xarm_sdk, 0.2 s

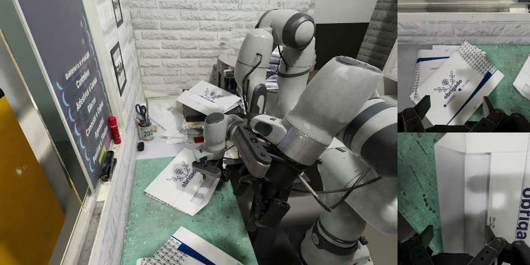R 305 -160 39, -1 -4 -100, 82 -57 1, 87. L 342 274 392, 45 0 -89, -1 -100 -1, 88. Camera 482 582 810, -12 -83 -55, -99 14 0
right.set_servo_cartesian([305.4, -160.1, 39.0, 179.2, 2.1, 55.1])
right.set_gripper_position(834)
left.set_servo_cartesian([341.7, 273.7, 391.7, -179.5, -26.8, -0.7])
left.set_gripper_position(848)

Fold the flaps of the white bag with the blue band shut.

right.set_servo_cartesian([305.3, -160.2, 39.2, 179.1, 2.0, 55.2])
right.set_gripper_position(443)
